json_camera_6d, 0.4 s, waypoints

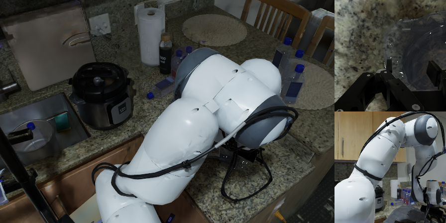R 296 171 1120, 9 62 78, -81 -41 42, 51. Camera 1093, 0 -71 -70
{"arm": {"position": [0.296, 0.171, 1.120], "rotation": [-0.578, 0.671, -0.465, -0.811, -0.410, 0.417], "gripper": 0.051}}

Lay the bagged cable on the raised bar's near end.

{"arm": {"position": [0.295, 0.171, 1.119], "rotation": [-0.578, 0.670, -0.466, -0.811, -0.408, 0.419], "gripper": 0.000}}
